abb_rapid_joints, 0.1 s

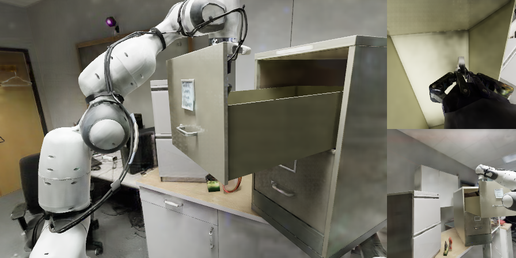R joints -38 11 7 -47 8 58 12, 452 -244 581, 7 12 -99, 63 76 14, 15. Camera -175 -548 681, 81 53 -25, 54 -84 -5
MoveAbsJ [-38.3,11.5,6.8,-46.6,7.5,57.9,12.0], vmax, fine, tool0;
g_MoveTo 14.9;

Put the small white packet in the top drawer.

MoveAbsJ [-38.9,10.5,6.9,-45.7,9.9,55.6,11.0], vmax, fine, tool0;
g_MoveTo 0.0;
